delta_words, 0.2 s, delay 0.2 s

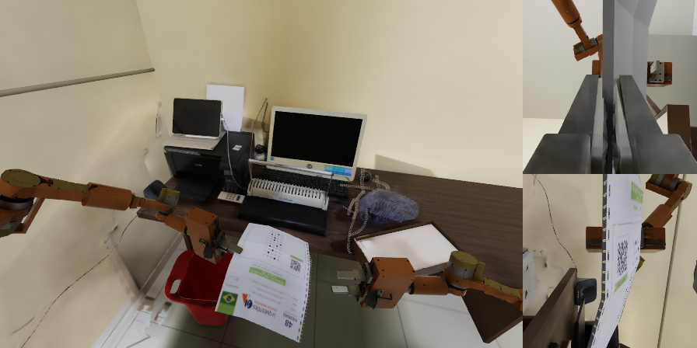R 198 542 309, -100 0 3, 0 -100 0, 57. L -59 507 376, 87 -5 -49, 4 100 -3, 1. Base. Camera 684, 0 57 82, 100 -1 0

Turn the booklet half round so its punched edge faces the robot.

R left 5 away 1 close 2 L left 2 up 1 near 5 cw 2 close 1 B500500500
